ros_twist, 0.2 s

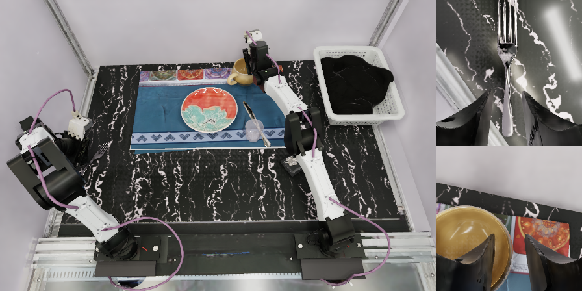R 700 -130 84, 90 4 -42, 14 -97 20, 31. L 300 488 59, 45 -25 -85, -46 -89 1, 31. Camera -196 4 982, 50 2 -87, -1 -100 -3

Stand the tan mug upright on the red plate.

right_twist: {linear: {x: 0.000, y: 0.005, z: 0.000}, angular: {x: 0.01, y: 0.00, z: 0.02}}
right_gripper: {position: 0.026}
left_twist: {linear: {x: 0.000, y: 0.000, z: 0.000}, angular: {x: 0.00, y: 0.00, z: 0.00}}
left_gripper: {position: 0.030}
